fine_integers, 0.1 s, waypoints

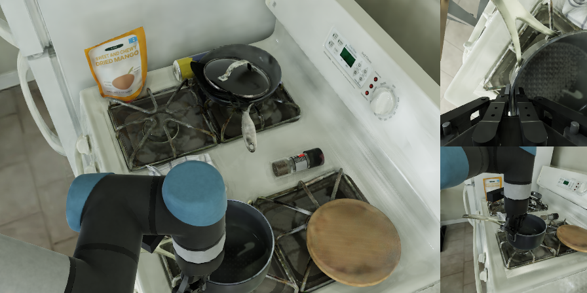R 472 -72 105, 0 1 -100, 80 60 0, 4. Camera 385 -363 866, 23 56 -79, 92 -38 0
47192,-7163,10545,-14031,-28026,-89,353

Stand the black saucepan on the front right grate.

47201,-7063,10121,-14026,-28086,22,4037
